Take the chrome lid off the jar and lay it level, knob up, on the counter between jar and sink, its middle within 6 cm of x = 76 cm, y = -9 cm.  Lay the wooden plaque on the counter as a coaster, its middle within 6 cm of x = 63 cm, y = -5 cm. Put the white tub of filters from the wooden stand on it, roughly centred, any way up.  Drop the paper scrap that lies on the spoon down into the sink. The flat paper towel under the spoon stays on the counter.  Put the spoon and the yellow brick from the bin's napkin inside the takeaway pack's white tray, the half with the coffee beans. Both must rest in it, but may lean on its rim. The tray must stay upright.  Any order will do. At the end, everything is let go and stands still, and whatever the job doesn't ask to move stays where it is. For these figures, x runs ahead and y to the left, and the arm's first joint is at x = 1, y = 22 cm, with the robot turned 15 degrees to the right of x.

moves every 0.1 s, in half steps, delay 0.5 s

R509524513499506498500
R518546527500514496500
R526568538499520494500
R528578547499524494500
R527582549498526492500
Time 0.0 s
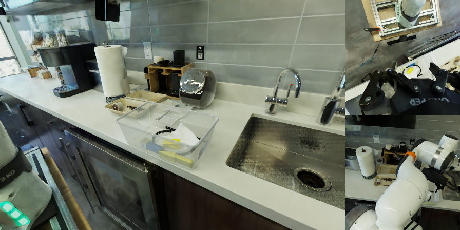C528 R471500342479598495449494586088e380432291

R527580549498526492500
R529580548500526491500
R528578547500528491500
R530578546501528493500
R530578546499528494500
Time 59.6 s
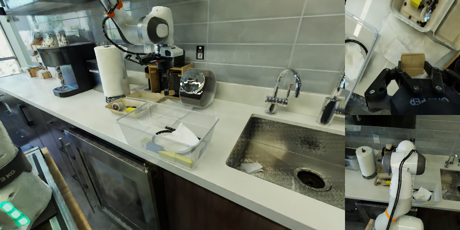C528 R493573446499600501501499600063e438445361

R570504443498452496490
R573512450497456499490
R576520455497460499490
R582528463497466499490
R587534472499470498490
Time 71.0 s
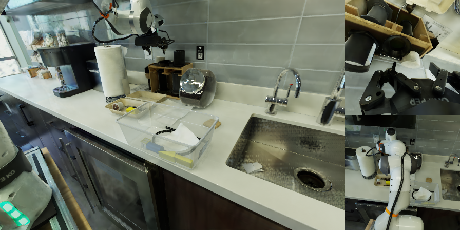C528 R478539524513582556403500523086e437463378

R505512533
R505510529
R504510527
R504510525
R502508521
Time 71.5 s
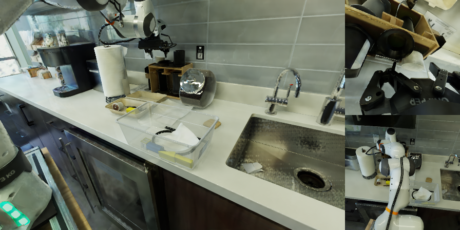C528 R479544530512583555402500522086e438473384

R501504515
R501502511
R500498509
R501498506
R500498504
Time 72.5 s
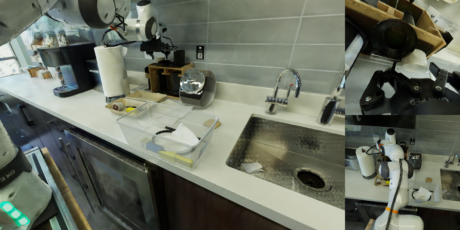C528 R480547535512582556402500521086e438483387

hold
hold
hold
hold
hold
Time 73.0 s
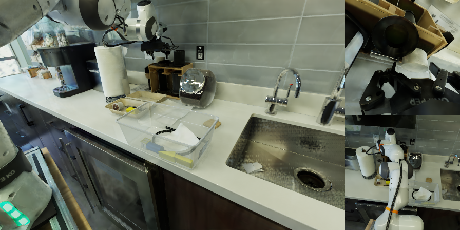C528 R481547536512582556402501520086e438484388

hold
R499500498500500500460
R499500498500500500460
R499500498500500500460
R499500498500500500460
R499500498500500500460
R499500498500500500460
R499500498500500500460
hold
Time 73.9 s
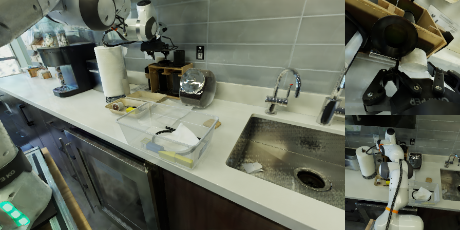C528 R480547536512582556402500520070e438484388

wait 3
R487456500504500500490
R474412502506500499490
R458410479508500498490
R447424453506500499490
R442456424
R443482403
R451496388
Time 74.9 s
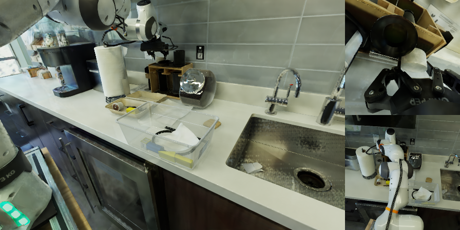C528 R480546536511582556402500520065e437483387

R458498380
R469498375498502501490
R479498372498500501490
R490498373498498501490
R498500376498494501490
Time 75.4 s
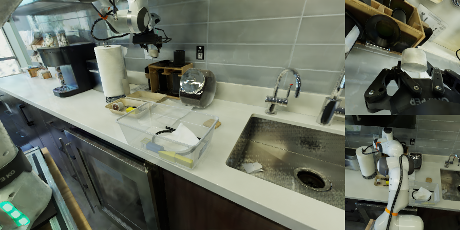C528 R471535531511580560402500517065e435467381

R509502379500492500490
R518502384499490498490
R523504390501488497490
R525504394501488497490
R525502398501488497490
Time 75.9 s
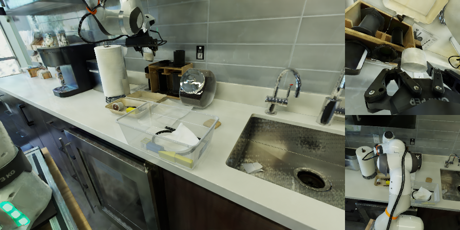C528 R466538513510581558401500517065e434451370

R528502399501488497490
R529500401501488497490
R530500403501490497490
R530500404502490495490
R534500407502490495490
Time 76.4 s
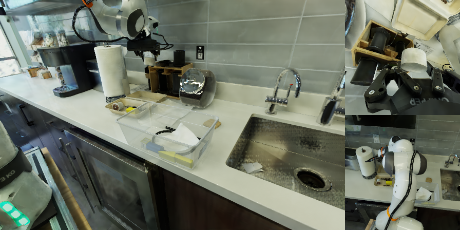C528 R469542494504582556400499509065e438443358

R538500410502490495490
R543502411502490495490
R549502415502488495490
R555504417500488496490
R561504425500488496490
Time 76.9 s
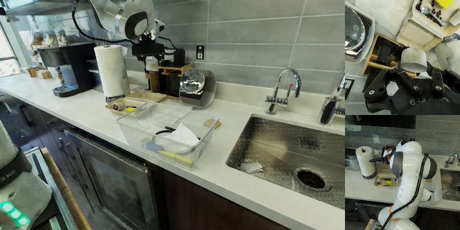C528 R474545477499584555400498501065e443439346

R564506432499486498490
R569508441502486499490
R573508450503486501490
R580508458503484501490
R583508465503484501490
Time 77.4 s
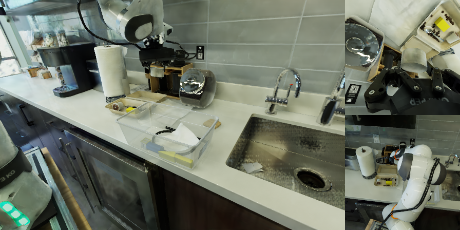C528 R482549460495584554400499493065e447437335

R591504472504484500490
R597506474504484500490
R603508473504484500490
R605512472503484501490
R606512471502484499490
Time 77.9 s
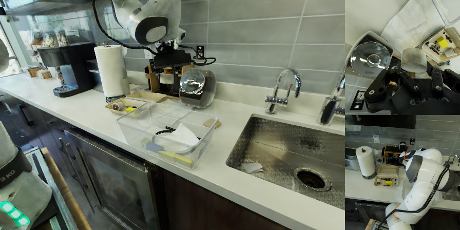C528 R493554446491585552401500484065e453439327

R606514471502484499490
R606514471502484499490
R607514469502484499490
R607516469502484499490
R609520468502484499490
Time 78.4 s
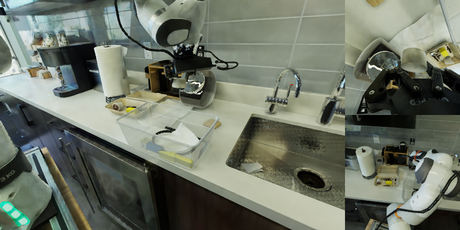C528 R507557438486585551404499474065e461444322

R606528467502484499490
R605536468502486499490
R596552472502488499490
R588566479499490498490
R572580487499494498490
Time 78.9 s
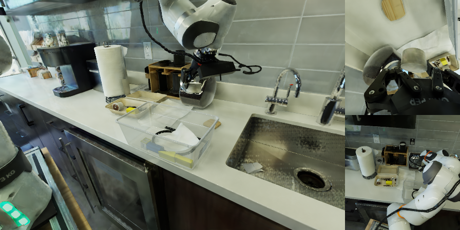C528 R520561432481585549406499465065e468450319

R558588496
R544568503
R535562503
R534554501
R535550498497500495490
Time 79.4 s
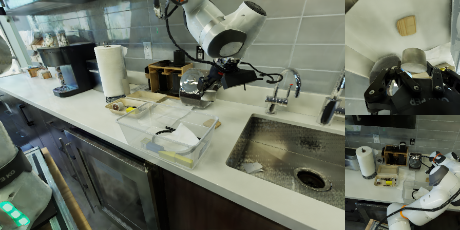C528 R536569424476584548410500456065e476461317

R535544498497502495490
R533540499498502492490
R530536501498502492490
R530532501498502492490
R527530500498504492490
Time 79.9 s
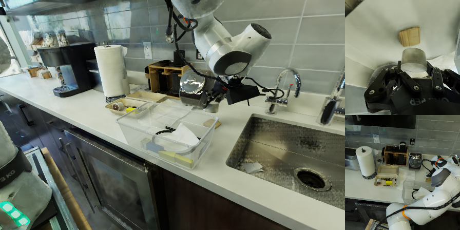C528 R538581422473584548411498454065e481470318

R529530499498504492490
R526530498498504492490
R526528498498502492490
R526522498497502490490
R527518500496502491490
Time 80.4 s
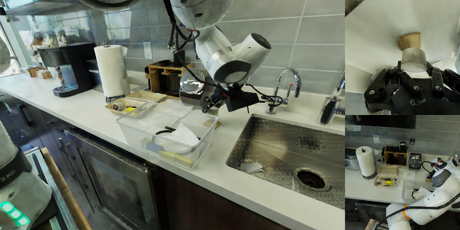C528 R537586422472583548411497454065e482473318

R527512500496502491490
R528510502496502493490
R528510502496504493490
R529510499496504493490
R525508501496504493490
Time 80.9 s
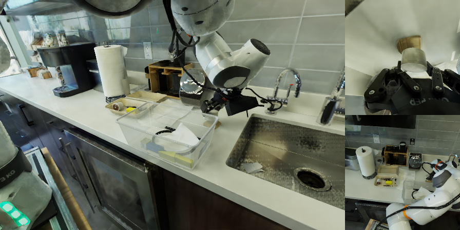C528 R537590421473583548411497454065e483475318

R517506503
R510504502
R504502503
hold
hold
